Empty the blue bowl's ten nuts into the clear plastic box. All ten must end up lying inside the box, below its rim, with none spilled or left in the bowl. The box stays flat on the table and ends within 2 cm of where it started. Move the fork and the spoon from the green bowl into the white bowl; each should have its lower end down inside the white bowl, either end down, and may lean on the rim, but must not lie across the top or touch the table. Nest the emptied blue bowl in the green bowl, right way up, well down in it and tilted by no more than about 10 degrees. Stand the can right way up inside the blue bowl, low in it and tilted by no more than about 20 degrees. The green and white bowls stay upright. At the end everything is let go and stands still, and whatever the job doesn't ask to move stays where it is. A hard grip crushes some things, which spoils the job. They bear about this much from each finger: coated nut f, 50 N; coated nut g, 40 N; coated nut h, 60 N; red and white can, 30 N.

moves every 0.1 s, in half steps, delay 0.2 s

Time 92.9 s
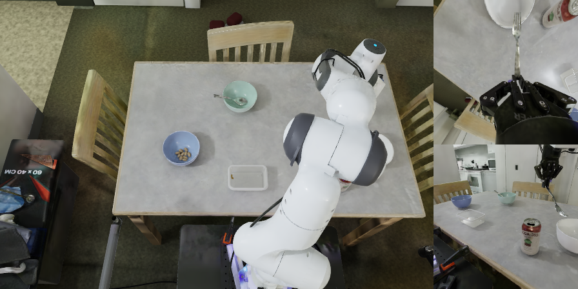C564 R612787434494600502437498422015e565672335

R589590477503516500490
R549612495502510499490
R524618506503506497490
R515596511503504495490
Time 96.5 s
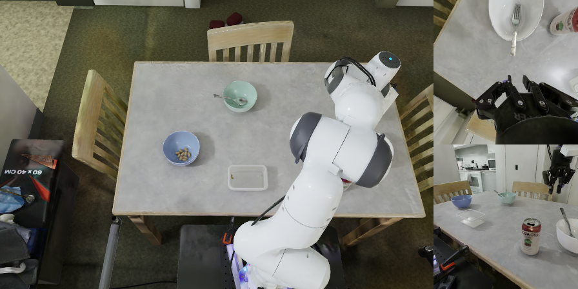C564 R618792433495600507436502423038e567673337

R329506533496466493500
R335502536499468493500
R337500539499468493500
R340498542499468493500
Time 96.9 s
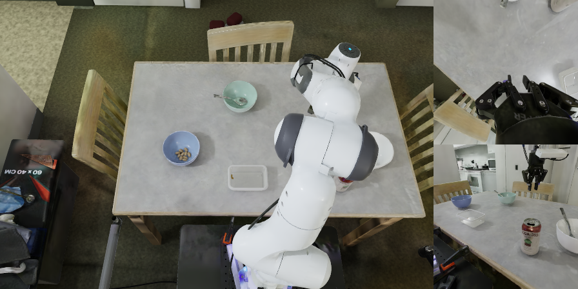C564 R588793438493600503452500412038e558671337

R340498545501468492500
R340500548501468492500
R339500553501468492500
R339502559500468494500
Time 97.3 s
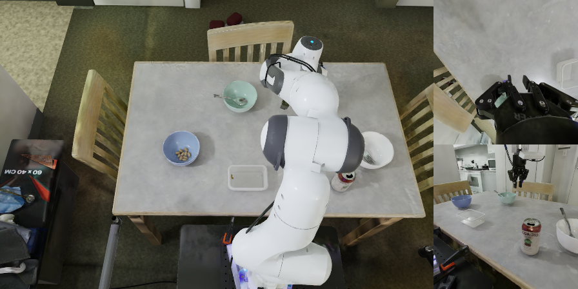C564 R562793443494600502469500405038e551670338

R340504566500468494500
R340510569498468494500
R340512569496468493500
R338514570495468494500
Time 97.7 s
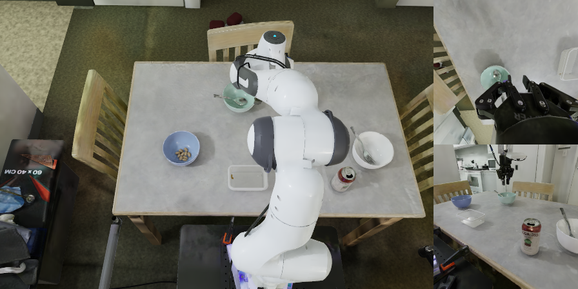C564 R535792448496600503488502401038e544672341

R338514573495468494500
R345518572495470494500
R352522574498472494500
R390538565498480494500
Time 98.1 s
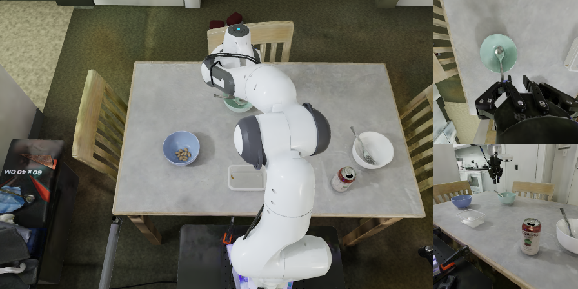C564 R509792454497600501507502400038e537678347

R424550556498488494500
R467544545496496495500
R495532537
R508516530
